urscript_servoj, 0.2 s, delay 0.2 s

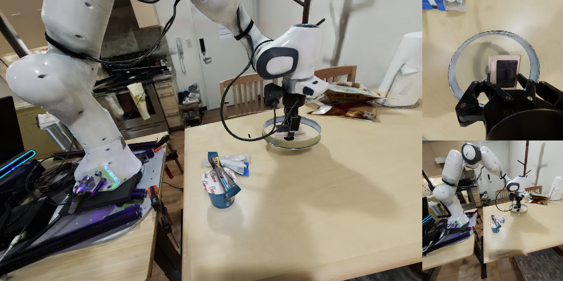R joints 8 41 -8 -102 19 142 8, 659 16 56, 2 10 -99, 35 93 10, 76. Camera 313 -495 417, 5 84 -54, 97 -17 -17
servoj([0.1380, 0.7140, -0.1462, -1.7727, 0.3248, 2.4812, 0.1474])
rq_move(37)

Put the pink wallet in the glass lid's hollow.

servoj([0.1436, 0.7078, -0.1445, -1.7840, 0.3258, 2.5068, 0.1677])
rq_move(103)
